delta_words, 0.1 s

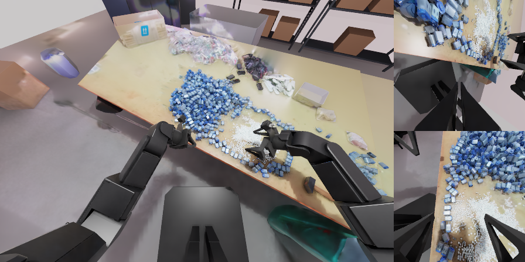R 239 472 219, -60 70 39, 55 1 84, 99. L -21 485 208, 68 73 0, 73 -67 -15, 5. Base. Camera 601, -1 87 50, 100 1 0

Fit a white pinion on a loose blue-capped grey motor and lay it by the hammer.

R left 2 down 1 ccw 1 close 10 L right 0 tipaway 0 close 1
